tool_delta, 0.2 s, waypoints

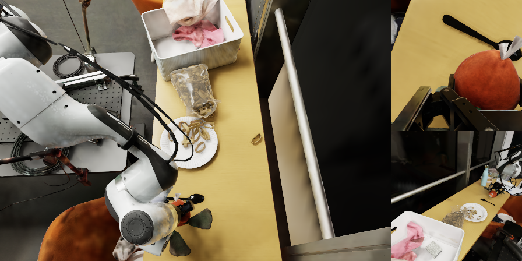R -60 889 150, 18 95 25, 88 -27 40, 69. Camera 956, 0 89 46, 100 0 0

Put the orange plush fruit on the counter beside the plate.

R492497517499499499460
